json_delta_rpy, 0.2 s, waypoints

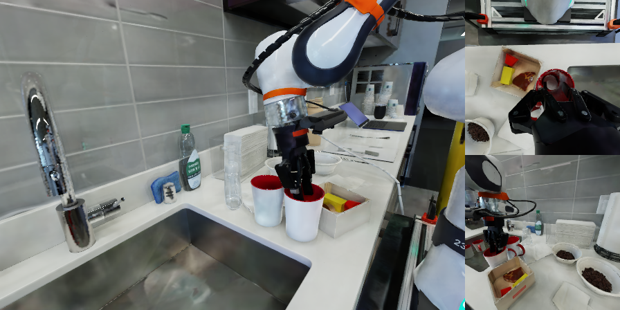R 285 11 102, -27 0 -96, 0 100 -1, 43. Camera 92 452 354, 65 -70 -31, -74 -67 -4

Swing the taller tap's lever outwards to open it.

{"arm": {"position": {"x": 12.3, "y": 10.8, "z": 41.0}, "rotation": {"roll": 0.2, "pitch": -0.9, "yaw": 0.1}, "grip": 0.50}}
